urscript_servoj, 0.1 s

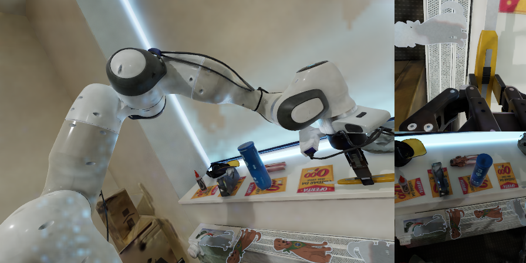R joints -13 42 -22 -98 30 141 28, 596 -358 59, 13 2 -99, 98 17 13, 25. Camera 44 -459 400, 64 77 -4, 67 -59 -45
servoj([-0.2221, 0.7245, -0.3760, -1.7183, 0.5248, 2.4605, 0.4842])
rq_move(181)

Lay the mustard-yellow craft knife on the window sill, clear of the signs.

servoj([-0.3230, 0.9478, -0.3707, -1.2758, 0.4964, 2.2453, 0.5596])
rq_move(254)
